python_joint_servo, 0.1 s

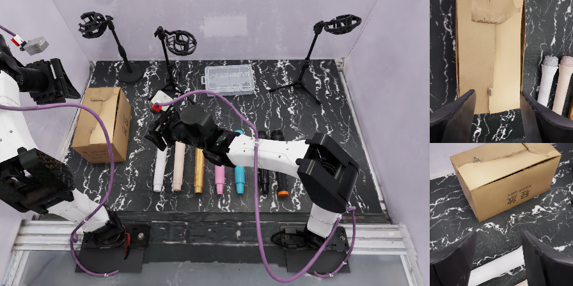R joints 60 102 70 24 -6 0, 264 181 217, 41 90 -16, 91 -41 -1, 50. L joints 29 93 105 -71 25 12, 339 420 272, 62 -14 -77, 9 -96 25, 50. Camera -131 -17 834, 49 2 -87, 1 -100 -2
right.servo_j([1.040, 1.788, 1.215, 0.422, -0.100, -0.004])
right.gripper.move(0.050)
left.servo_j([0.506, 1.619, 1.831, -1.231, 0.439, 0.205])
left.gripper.move(0.050)

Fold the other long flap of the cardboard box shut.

finish()
